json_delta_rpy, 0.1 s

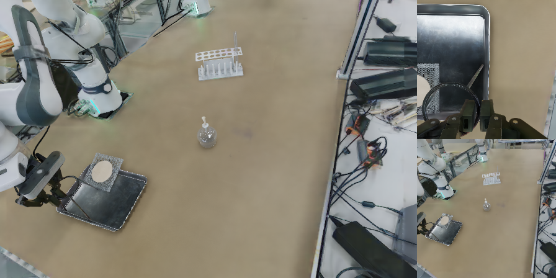R 274 -487 122, 0 0 -100, 12 -99 0, 7. Camera 883 -588 737, -34 56 -75, 91 41 -11

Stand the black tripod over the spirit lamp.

{"arm": {"position": {"x": 0.1, "y": 1.1, "z": 1.7}, "grip": 0.00}}
